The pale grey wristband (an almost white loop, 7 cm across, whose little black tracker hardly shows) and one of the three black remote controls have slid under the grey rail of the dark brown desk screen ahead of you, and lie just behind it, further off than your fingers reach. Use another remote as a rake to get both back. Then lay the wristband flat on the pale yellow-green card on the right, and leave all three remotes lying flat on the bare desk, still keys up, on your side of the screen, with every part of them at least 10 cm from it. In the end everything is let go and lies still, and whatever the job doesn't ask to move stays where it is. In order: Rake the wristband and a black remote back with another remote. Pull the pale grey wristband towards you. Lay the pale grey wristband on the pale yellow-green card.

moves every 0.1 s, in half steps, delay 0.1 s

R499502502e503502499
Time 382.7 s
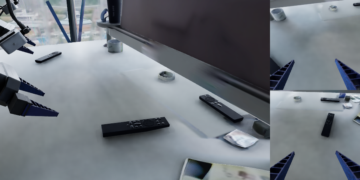C526 R454565364567558547556501417104e356502297 L406562462579555526530501405103e292503421

R498508508501500503500e508506497
R494516515501500507500e518512496
R493522521502500510500e527518491
R493526526502500510500e535520489
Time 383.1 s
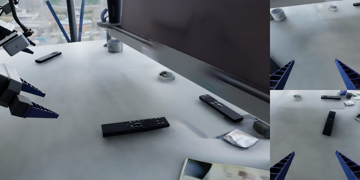C526 R453568366565560547555505417104e359504296 L406562462579555526530501405103e292503421

R495532527501500512500e541524490
R495534527499500511500e548526489
R500532522497504510500e555526490
R504532518495506509500e559526490
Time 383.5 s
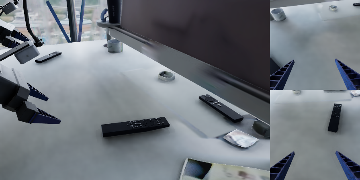C526 R452575371561566544552509415104e370509294 L406562462579555526530501405103e292503421

R513528514495508504500e564524493
R521524507495510502500e566522494
R530518502495510497500e568520495
R539508498495512493500e570516495
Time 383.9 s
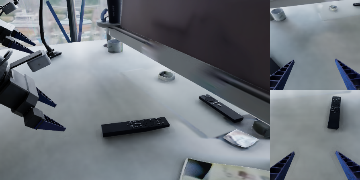C526 R457579372563568537545507411104e381513292 L406562462579555526530501405103e292503421

R544502493494514490500e568514499
R548494493496516487500e567510501
R551486493499516484500e563506501
R551480493500512482500e556502500
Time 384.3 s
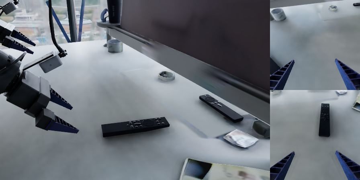C526 R467578369573562527533502406104e394515292 L406562462579555526530501405103e292503421

R549478492502512483500e549498501
R544476493504510484500e544498502
R537478494503508486500e535498502
R525482495501506489500e526498502
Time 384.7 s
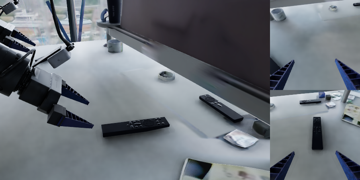C526 R476573368582553522525501403104e403515292 L406562462579555526530501405103e292503421

R514490498501502494500e515498501
R506496501e506498501
hold
hold
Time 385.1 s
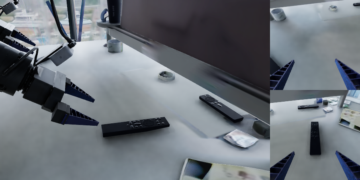C526 R478572367584550521524500403104e405516293 L406562462579555526530501405103e292503421

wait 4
R512520502502500488465
R526540507505500478465
R525558504504500479478
R528556503504500479495
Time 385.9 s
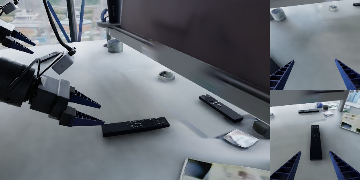C526 R483577369590538523524501403069e404518297 L406562462579555526530501405103e292503421

R521544502501500485500
R513536500499500493500
R512526502
R512524504
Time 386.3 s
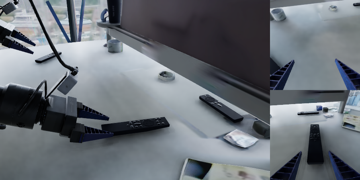C526 R487585369592531523524500403069e403522302 L406562462579555526530501405103e292503421

R507512504500500500460
R502504501500500500460
R499500502500500500460
R499500502500500500463
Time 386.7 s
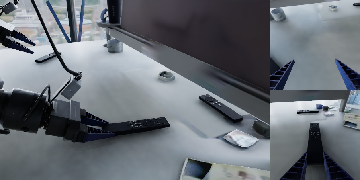C526 R488586369592531523524500403038e404522304 L406562462579555526530501405103e292503421

R499500502500500500462
R499500502500500500462
R507478504
R513454505
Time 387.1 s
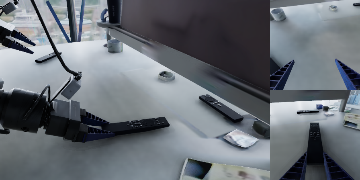C526 R488584370592531524525499403038e406521302 L406562462579555526530501405103e292503421

R533444506499496506490
R546450508497492514490
R562450514495486518490
R568458521494482520490
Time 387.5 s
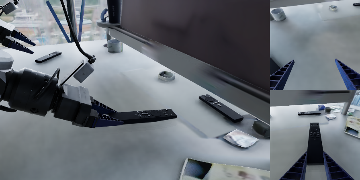C526 R497577372585545529533499405038e416515297 L406562462579555526530501405103e292503421

R567462519495484518490
R559466517496484516490
R533476510498492508490
R514484503
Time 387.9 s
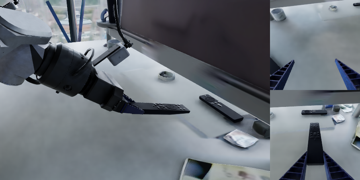C526 R506572374578553534540500408038e428508295 L406562462579555526530501405103e292503421

hold
hold
hold
R528500515
R557502525
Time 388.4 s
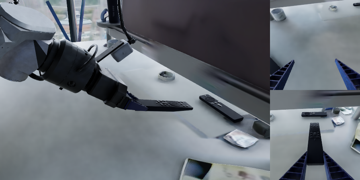C526 R509572376577553534540500408038e433507298 L406562462579555526530501405103e292503421

R581498535500500500490
R589500537497500501490
R594496540497500501490
R593500537
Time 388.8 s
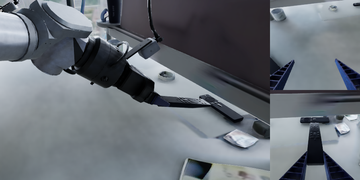C526 R525572383576555534541500409038e441506308 L406562462579555526530501405103e292503421

R590500535
R586500533499502502490
R567500523497502505490
R549500514495500506490
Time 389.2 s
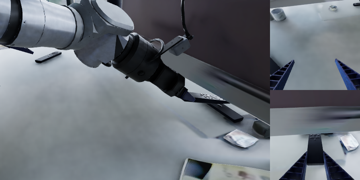C526 R542573391575558533540500408038e450502322 L406562462579555526530501405103e292503421

R526506507494500512490
R516506504491500518490
R496490495490500520490
R479476485490502520490
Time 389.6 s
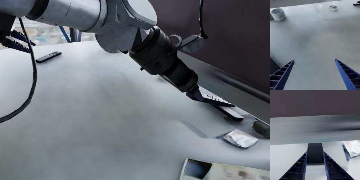C526 R543573392567568530540500409038e455496327 L406562462579555526530501405103e292503421

R465472480488500523490
R461468484489500526490
R459466483488500528490
R455466482487500529490
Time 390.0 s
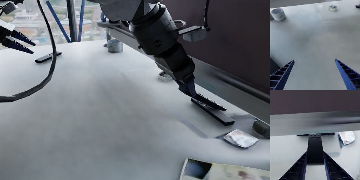C526 R533567386550584522540500408038e459488324 L406562462579555526530501405103e292503421

R449472476491500522490
R439480473494500515490
R423492467495500509490
R415500465
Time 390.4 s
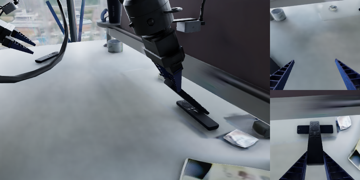C526 R522563381542589518539500408038e459484318 L406562462579555526530501405103e292503421

R411504463
R411504463
R411502463
R411502463
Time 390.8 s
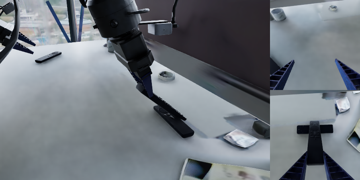C526 R504564373542589518540499408038e455482305 L406562462579555526530501405103e292503421

R415502465
R421504466
R464478486
R504454505500498500490
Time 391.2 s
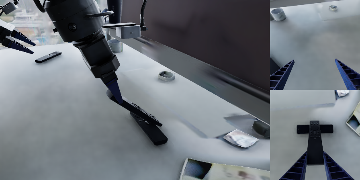C526 R490562367540590517540499409038e451480297 L406562462579555526530501405103e292503421

R533462537508490488490
R534490556514484482490
R524520566517478480490
R522534570518476478490
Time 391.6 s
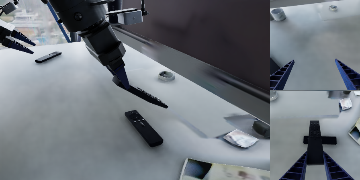C526 R497559378549582530551502414038e451482298 L406562462579555526530501405103e292503421

R516542569517476480490
R521540569516476477490
R522542567516476477490
R522542567518474478490
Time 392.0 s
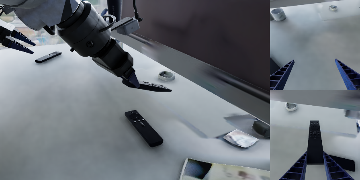C526 R502567397554565554569502428038e447494302 L406562462579555526530501405103e292503421

R520538557515478480490
R517536549511482483490
R511520526507490490490
R506510501
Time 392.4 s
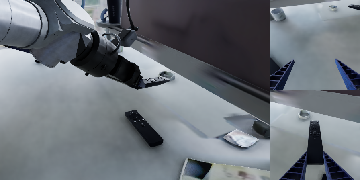C526 R504573406553555564577500436038e445501306 L406562462579555526530501405103e292503421

R506500496
hold
hold
hold
hold
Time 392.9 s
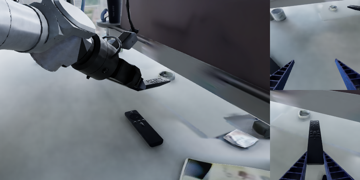C526 R504573405554555564577500436038e445502308 L406562462579555526530501405103e292503421

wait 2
R520506522
R541512543
R557514563
R565520570
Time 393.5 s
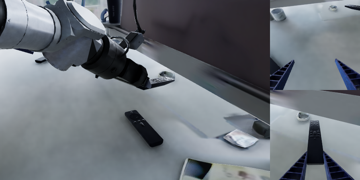C526 R511575413553555564577501436038e448502316 L406562462579555526530501405103e292503421

R563518566
R559516555497500501490
R546516542 Le495498513
R539512534 Le495498513
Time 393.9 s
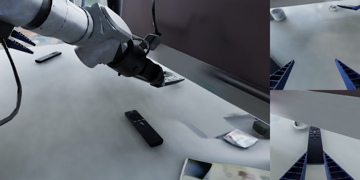C526 R523578425553556564577501436038e453501335 L406562463579555527531501405103e293504422

R529516531 L532504508499502502500
R531514532 L561508518498502504500
R502508535497494496490 L574506527500504504500
R475502536496488495490 L573508529499502506500e564564567
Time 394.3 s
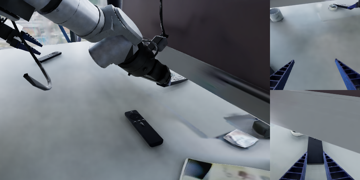C526 R525581433552556565578500438038e453499349 L417564465578558523528501404103e302514430

R453502543500484500490 L575508530500502504500
R443500554500480500490 L574510527500504504500
R442500551500478500490 L573510529499502506500
R442498551500476500490 L573508533499500506500
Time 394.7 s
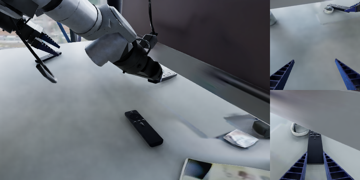C526 R516582442543556571585500448038e453498352 L431566469576562520525501403103e315523441

R443500545498474499490 L573508533500500504500e577522564
R441498544498474499490 L573510533500500504500e576514566
R441500537498476499490 L571510532499502506500
R436500537500474500490 L572510530499502506500
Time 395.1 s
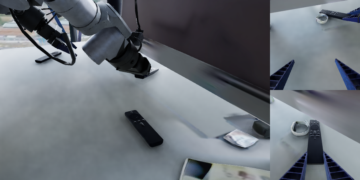C526 R504582451530556577593500464038e453495356 L446568473574565517522499403103e331527451

R437500535500474500490 L569510536501500507500
R444500530498476499490 L569510536501500507500
R473486500498486499490 L571510537502500505500
R499474472 L570510538500500504500
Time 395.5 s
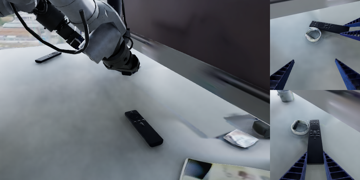C526 R493580454517556581598500479038e455492355 L463571479572569513519500402103e350526459

R514466460 L571510537499500506500
R506464467 L570508538501498507500
R500478482 L540504527
R502492496 L510500516e511490514
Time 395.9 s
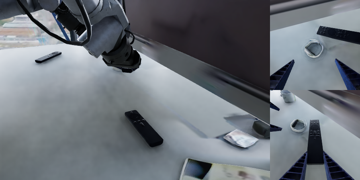C526 R495575448518556581598500478038e459488349 L474572482570571512518499402103e361523463

R496498503 L497500514e498494512
L499498515
L498498512
L498498512
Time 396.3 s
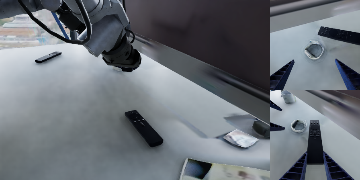C526 R494575449517556581598500479038e459488348 L474573483569571513518499402103e363522464

L499500511
L500500504
hold
hold
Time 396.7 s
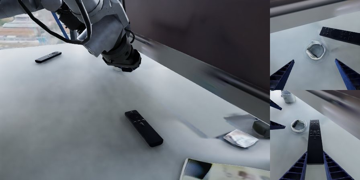C526 R494575449517556581598500479038e459490344 L474573484569571514519500402103e363522464

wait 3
R482502470503502499490 L513514500
R461506440505506498490 L525526499
R442514416508508502490 L529534497
R433508412512508504490 L530534498
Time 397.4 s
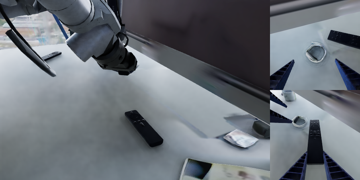C526 R488576438521554582597498477038e455495331 L478577484569571514519500402103e367522463

R434510405510508503490 L525534499
R432510404509508500490 L523532498
R434510405509508500490 L518528500
R435512404508508502490 L516526499e520486508
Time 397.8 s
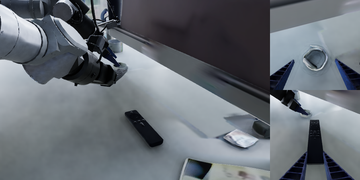C526 R475578418526548584596498471038e440505306 L483582485569571514519500402103e373520462

R439510405509508500490 L516526499e520486508
R439510408509508500490 L514526503
R456514432506506501490 L507516499500500500460
R470518453504504502490 L502506496500500500460
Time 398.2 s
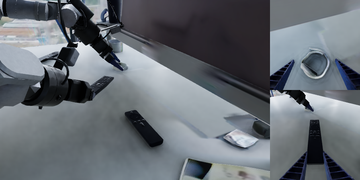C526 R464580401530543585594499467038e422509292 L486587485569571514519500402089e376518463

R485520477504502500490 L501502498498500499460
R491528486504502500490 L500502496498500499460
R498528495 L499502497499500502460
R497530496503502499490 L498502499499500502460e501494512
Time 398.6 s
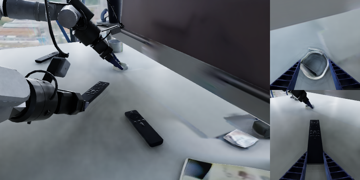C526 R462585398531540586594500466038e415511291 L486587485569571514520500402069e376517463

R498518499 L501484494500500500460e497494514
R497508496 L504466488
L510456485
L509456487
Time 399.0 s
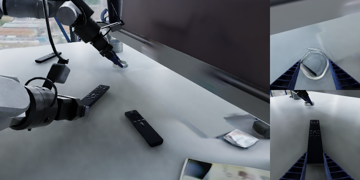C526 R462586398532539586594500466038e414513292 L487581482569571514519500402069e376517464

L505474496
L503490499
hold
hold
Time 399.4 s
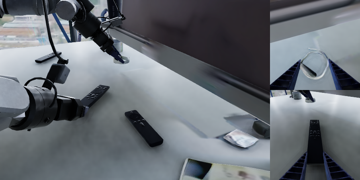C526 R462586398532539586594500466038e414513292 L487578482569571514519500402069e376517464

hold
R500502500500500500529 L507500465500510500490
R500502500500500500529 L515502427500522500490
R500500500500500500524 L524502393498530499490
R500500500500500500505 L527500381498534499490
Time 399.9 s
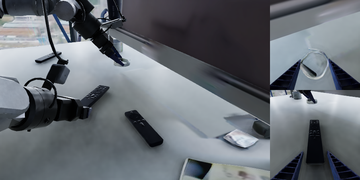C526 R462586397531539586594500466065e414513292 L489579470570571505506500400069e377517463

L526502380500536500490
L524504388500534500490
L518520422500522500490
L509536455500512500490
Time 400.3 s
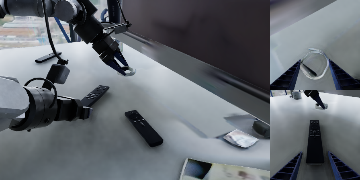C526 R462586397531539586594500466065e414513292 L495580448570570488483500401069e382516460

L500540482e516490499
L500532496e513488505
R500482500497500501500 L501516503502500501535
R500464500496500503500 L499506502500500500535
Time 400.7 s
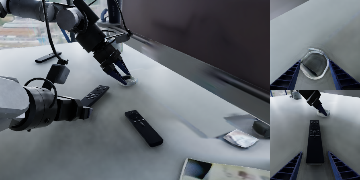C526 R463584397532541586594499465065e415511291 L495587446569571487481500402083e385515458

R499456506495500504500 L501500498500500500529
R499456511494500504500 L499502497500500500510
R509460527492500503538 L489478499
R517470538491500504538 L481454502e474498538
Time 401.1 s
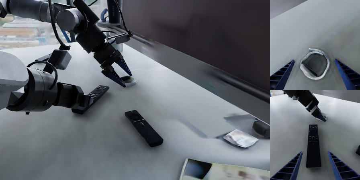C526 R465577400532547583593500464088e423506290 L493584446569571487482500402102e382515462

R525478551491502504524 L466448518501496498500e455502549
R531490554488504505506 L450456528501494498500
R531492559488504505500 L429468542499490497500
R533492558488504505500 L418470559500484496500
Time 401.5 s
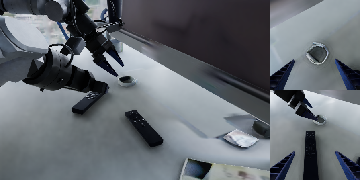C526 R471575409533554578592500461103e434504297 L484576452571570491487500401102e371516469

R532494557490504506500 L409476563499482497500
R534494556489504503500 L411474560498484495500
R535496554489504503500 L412474562500484496500
R535496554489504503500 L410476562499482497500
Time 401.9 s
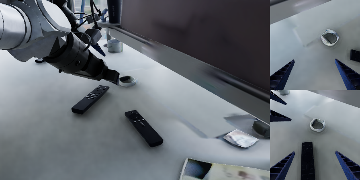C526 R478574420533561572591501458103e445503311 L465571466573568500500500400102e351517475

R535496554487504504500 L423476553499484497500e415496503
R535494554488504505500 L434482545499488497500e428494496
R538494553489504503500 L465488525499494497500
R539498551487504504500 L489496508
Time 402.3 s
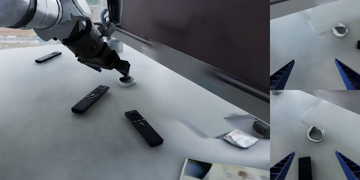C526 R486573433533569564589501454103e453500326 L452568475574567506509500400102e337516476

R522498532492502503500
R510498507
R500506496
R499504497
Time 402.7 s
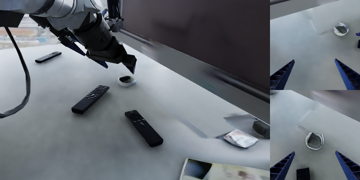C526 R488572436533570563589501454103e455499332 L452568475574567506509500400102e336516476

R499504497
R499504497
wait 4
R509518518
R519534537
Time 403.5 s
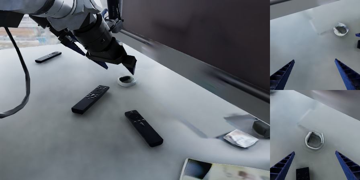C526 R489574436533571563588500453103e454499335 L452567475574567506509500400102e336516476

R524540546
R527542543
R521536529
R515528519
